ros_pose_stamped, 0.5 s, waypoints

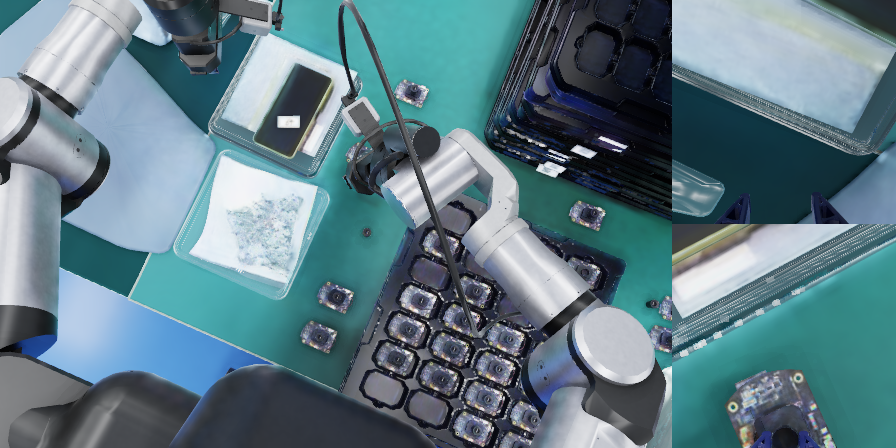R 465 63 68, 26 43 -86, 86 -52 -1, 14. L 500 340 123, 4 -9 -99, -91 -40 0, 30. Camera 177 -6 1002, 17 7 -98, 40 -92 0
right_pose: {position: {x: 0.4650, y: 0.0630, z: 0.0676}, orientation: {x: -0.841, y: -0.474, z: -0.225, w: 0.130}}
right_gripper: {position: 0.0138}
left_pose: {position: {x: 0.5000, y: 0.3398, z: 0.1233}, orientation: {x: 0.837, y: -0.545, z: 0.041, w: 0.029}}
left_gripper: {position: 0.0300}

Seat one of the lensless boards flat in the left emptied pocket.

right_pose: {position: {x: 0.2893, y: -0.0281, z: 0.0670}, orientation: {x: -0.818, y: -0.512, z: -0.221, w: 0.141}}
right_gripper: {position: 0.0000}
left_pose: {position: {x: 0.4999, y: 0.3397, z: 0.1233}, orientation: {x: 0.837, y: -0.545, z: 0.041, w: 0.029}}
left_gripper: {position: 0.0305}
